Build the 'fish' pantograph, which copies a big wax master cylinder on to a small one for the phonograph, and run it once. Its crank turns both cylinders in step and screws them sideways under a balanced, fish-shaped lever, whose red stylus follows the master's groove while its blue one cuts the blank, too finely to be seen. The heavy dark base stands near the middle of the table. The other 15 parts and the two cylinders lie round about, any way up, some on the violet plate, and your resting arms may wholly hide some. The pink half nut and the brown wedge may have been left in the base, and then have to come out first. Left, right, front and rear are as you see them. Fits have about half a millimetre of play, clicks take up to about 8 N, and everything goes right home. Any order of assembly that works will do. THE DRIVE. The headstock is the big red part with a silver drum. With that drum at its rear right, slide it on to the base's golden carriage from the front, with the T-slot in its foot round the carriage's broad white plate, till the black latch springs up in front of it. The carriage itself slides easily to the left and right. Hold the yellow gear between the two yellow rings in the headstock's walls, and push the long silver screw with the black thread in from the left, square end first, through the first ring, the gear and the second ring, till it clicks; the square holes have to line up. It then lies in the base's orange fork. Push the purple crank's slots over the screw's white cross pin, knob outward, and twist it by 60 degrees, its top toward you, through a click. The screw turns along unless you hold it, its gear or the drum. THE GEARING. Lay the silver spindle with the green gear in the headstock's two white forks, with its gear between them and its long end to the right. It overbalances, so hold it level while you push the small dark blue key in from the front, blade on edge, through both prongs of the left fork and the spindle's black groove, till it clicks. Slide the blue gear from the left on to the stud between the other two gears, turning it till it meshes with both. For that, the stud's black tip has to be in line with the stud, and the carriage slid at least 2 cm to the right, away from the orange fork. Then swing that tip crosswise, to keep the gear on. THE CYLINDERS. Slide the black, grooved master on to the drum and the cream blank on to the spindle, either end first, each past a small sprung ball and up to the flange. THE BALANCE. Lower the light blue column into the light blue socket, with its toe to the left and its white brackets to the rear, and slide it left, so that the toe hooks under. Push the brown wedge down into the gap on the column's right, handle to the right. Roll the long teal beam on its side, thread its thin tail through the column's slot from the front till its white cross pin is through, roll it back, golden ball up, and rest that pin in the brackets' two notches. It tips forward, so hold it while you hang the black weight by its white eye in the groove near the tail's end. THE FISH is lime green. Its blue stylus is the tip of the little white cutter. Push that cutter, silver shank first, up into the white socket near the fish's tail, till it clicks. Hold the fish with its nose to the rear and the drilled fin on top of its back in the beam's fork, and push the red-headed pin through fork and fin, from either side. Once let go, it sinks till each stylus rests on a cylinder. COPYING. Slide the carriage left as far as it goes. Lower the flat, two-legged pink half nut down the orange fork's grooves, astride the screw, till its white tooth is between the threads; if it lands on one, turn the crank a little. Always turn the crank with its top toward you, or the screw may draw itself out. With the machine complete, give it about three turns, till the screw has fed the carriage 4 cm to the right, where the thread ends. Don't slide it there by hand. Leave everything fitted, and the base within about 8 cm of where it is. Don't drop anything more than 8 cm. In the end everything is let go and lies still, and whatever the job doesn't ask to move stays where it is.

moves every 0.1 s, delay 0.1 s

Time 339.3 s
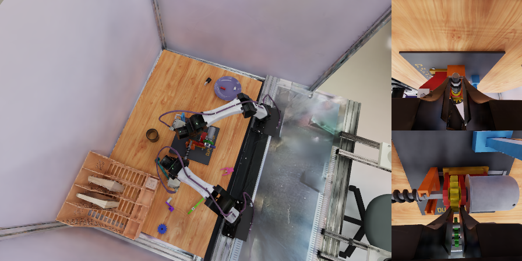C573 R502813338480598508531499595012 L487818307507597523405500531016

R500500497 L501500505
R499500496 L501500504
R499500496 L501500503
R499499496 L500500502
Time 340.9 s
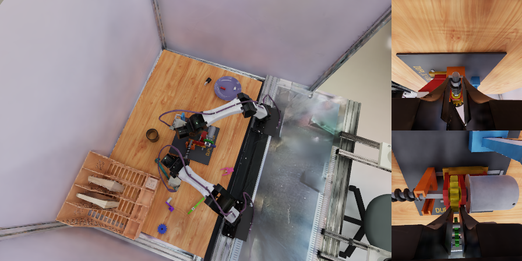C573 R502813339480598509531497595012 L487819308505597522405498531016

R498500494 L506490516505501501490
R498500493497499501490 L506488515505501499490
R497500493497499502490 L507488515505501495490
R497500492497499502490 L507489515504502492490
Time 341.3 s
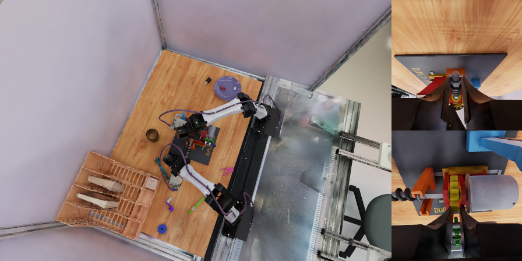C573 R502813340481598510532497595012 L488820309504598519405498530016

R497500492497499502490 L507490515504502490490
R497500491497499502490 L507492515505502489490
R497500491497499502490 L506492514507501492490
R497500491497499502490 L505491515509501495490
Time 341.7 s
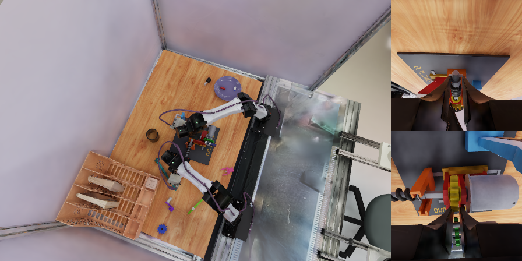C573 R503813340481598510532497595012 L488820309509598515405504531016

R496500491497499502490 L505489514511501499490
R497500491497499502490 L505488514512501503490
R497500491497499502490 L505488514512501503490
R497500490497499501490 L505488514512501503490
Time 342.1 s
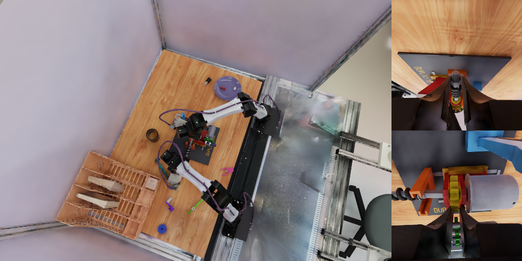C573 R503813340481598510532497595012 L488821309510598515405505531016

R496500490497499501490 L505486514511501501490
R496500490497499501490 L505486514510501501490
R497500490497499501490 L505486514510501501490
R497500490497499501490 L505485514510501501490
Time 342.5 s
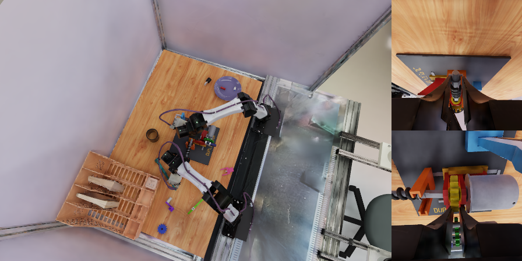C573 R503813340481598510532497595012 L488821310509598516405503531016

R496500490497499502490 L505485514510501501490
R497500490497499501490 L505486514510501501490
R496500490497499501490 L505486514510501501490
R496500490497499501490 L505486514510501501490
R496500490497499502490 L505486514510501501490
R496500490497499502490 L505485514510501501490
R497500490497499501490 L505486514510501501490
R497500490497499501490 L505486514510501501490
R496500491497499501490 L505486514510501501490
R497500490497499501490 L500500500500500500490
R497500490497499501490
R496500490497499502490
R496500491497499501490
R496500491497499501490 L500495503499500505490
R497500491497499501490 L500491505497500509490
R496500491497499502490 L499488508495500513490
R497500492497499501490 L499482510495500516490
R497500492498499501490 L499479512499501515490
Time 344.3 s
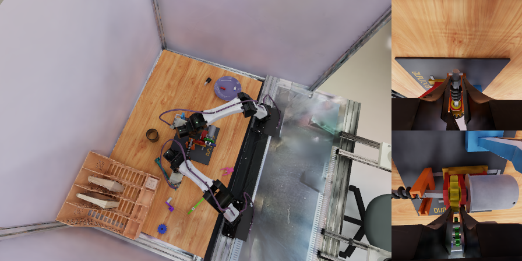C573 R503813340481598510532497595012 L488822310503600509405500530016

R497500492498499501490 L501476515503502512490
R496500492497499501490 L504475518505503505490
R496500492497499501490 L507477520506504498490
R496500491497499502490 L509478520505503491490
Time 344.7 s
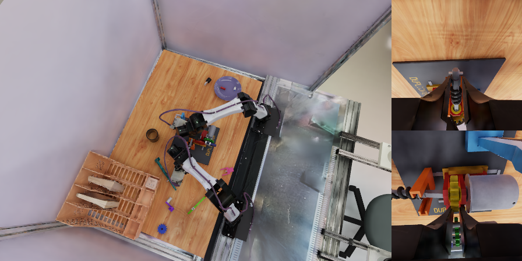C573 R503813340481598510532497595012 L488821310494600502405494530016

R497500491498499501490 L510483521504502486490
R497500492497499501490 L510487522506502484490
R496500492497499502490 L510490523508501483490
R497500491497499501490 L508493523511501488490
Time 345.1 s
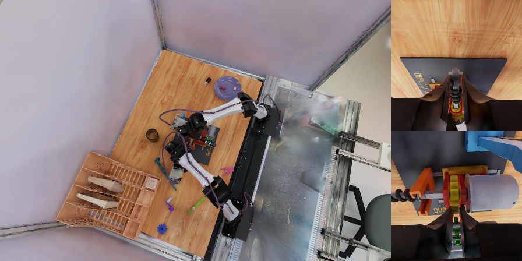C573 R503813340481598510532497595012 L488819310502600493405504531016

R497500491497499501490 L507494524513501491490
R497500491497499501490 L505492524516501499490
R497500492497499501490 L504491525518502504490
R496500492497499501490 L505489525520503509490
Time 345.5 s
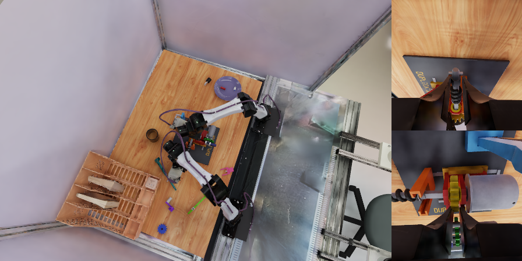C573 R503812340481598510532497595012 L488819310505600492405507531016

R497500491497499501490 L505486524521504513490
R496500491497499501490 L505485524517503506490
R496500491497499501490 L506485523512503498490
R496500491497499502490 L505485522510504495490
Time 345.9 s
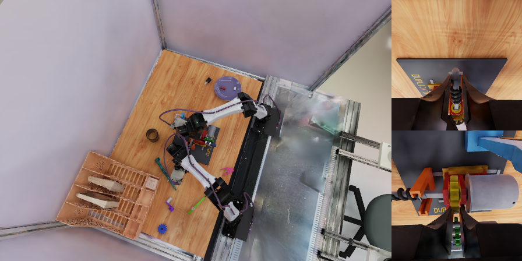C573 R503812340481598510532497595012 L488821310498600498405499530016

R496500491497499502490 L505484522511504496490
R496500491497499501490 L506486522512503497490
R496500491497499501490 L506486520512503497490
R496500492497499501490 L506486520512503497490
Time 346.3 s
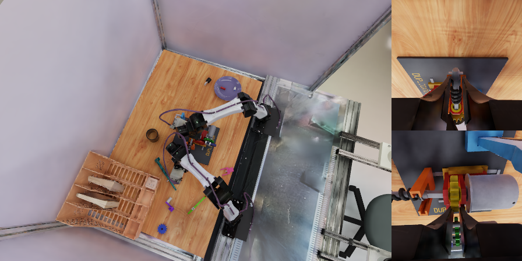C573 R503812340481598510532497595012 L488820311499600497405500531016

R496500491497499502490 L505486520512503497490
R497500491497499501490 L505486520511503497490
R496500492497499501490 L505486519511503497490
R496500492497499501490 L505486519511503497490
R496500491497499501490 L506488519511502497490
R497500491497499501490 L506488518511502497490
R497501493 L504490512508502498490
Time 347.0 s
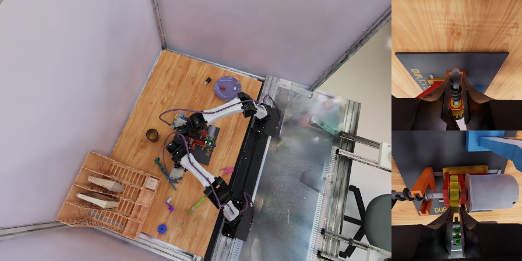C573 R503812340481598510533497595012 L489819313500600501405500532016

R497501493 L504492509507501498490
R497501493 L503492509506501498490
R497501493 L503492508506501498490
R497501493 L503492508506501499490
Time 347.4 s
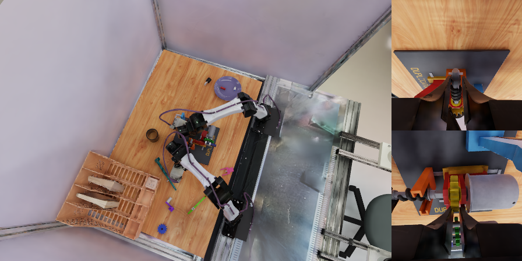C573 R503812340481598510533497595012 L489819314501600502405500532016

R497500493 L503492507505501499490
R497500493 L503493506505501499490
R497500493 L503493506505501499490
R497500493 L503493506505501499490
R497500493 L503493506505501499490
R497500493 L503493506505501499490
R497500493 L503493506505501499490
R497500493 L503493506505501499490
R497500493 L503493506505501499490
R497500493 L503493506505501499490
R498500496499499501490 L503493506505501499490
R499500499499500500490 L503493506505501499490
R500500501 L503493506505501499490
L503493506505501499490
L503493506505501499490
L503493506505501499490
L503493506505501499490
L503493506505501499490
L503493506505501499490
L503493506505501499490
L503493506505501499490
L503493506505501499490
L503493506505501499490
L503493506505501499490
L503493506505501499490
L503493506505501499490
L502494505505501499490
L502496504505501499490
L502496504505501499490
L502496504505501499490
L502496504505501499514
L502496504505501499514
L502496504505501499513
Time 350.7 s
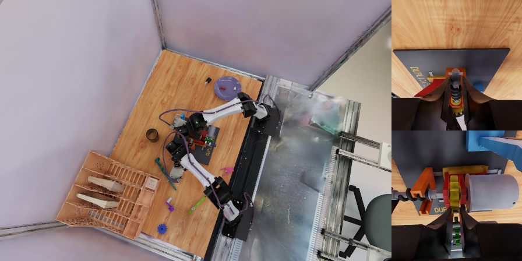C573 R502812339480598508532499595012 L490818316502600507406499533022

R502500508503500499490 L498501487496499501500
R505501517507502497490 L493506472489496502500
R506501519507502497490 L493510469486496502500
R506501519507502497490 L494512471486496502500
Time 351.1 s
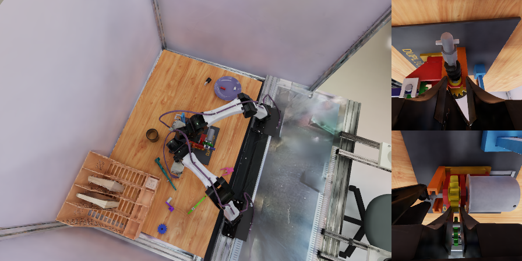C573 R501812335478597503531504595012 L492814323504598520407497536029

R506501518507502497490 L494504470487497502500
R506501516506501497490 L494495473489498502500
R505501514506501497490 L494480475492499502500
R505501514506501497490 L493467478494500503500
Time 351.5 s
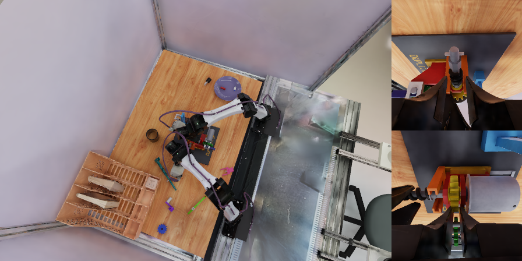C573 R501812335478597503531504595012 L491815317505599513406501534029

R505500513506501498490 L492470485496500504500
R505500512505501498490 L494479489496500504500
R504501509504500498490 L497493491495500503500
R503500506 L497501493495500503500
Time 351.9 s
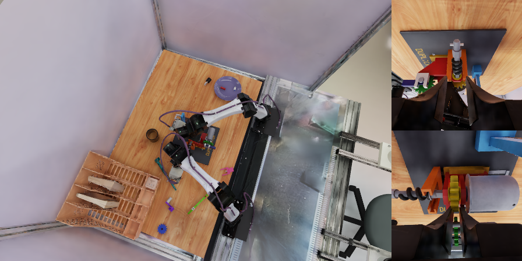C573 R502812337479598507532500595012 L490807314505599513406500533029

R502500503 L494501495496500503500
L494501496496500504500
L494500497497500503500
L495500498498500503500
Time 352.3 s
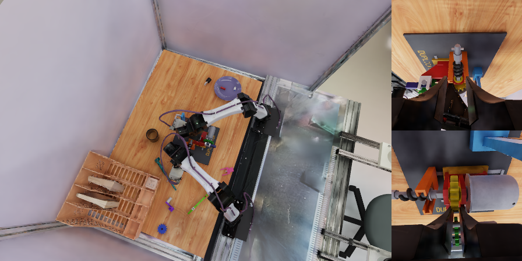C573 R502812339480598509531498595012 L490807313504599510406500533029

L497500500
L499502500
hold
hold
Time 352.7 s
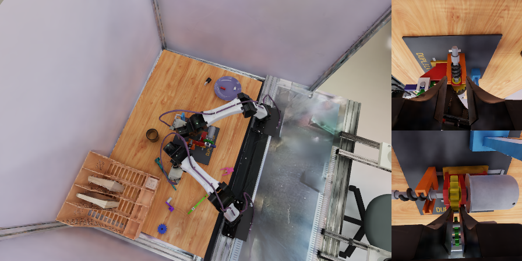C573 R502812339480598509531498595012 L489806312502600509406498533029

hold
hold
L500501501
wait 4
L500502501
L500502501
L500502500499501500500
L500502500
L500502499
L499502500
L499502500
hold
hold
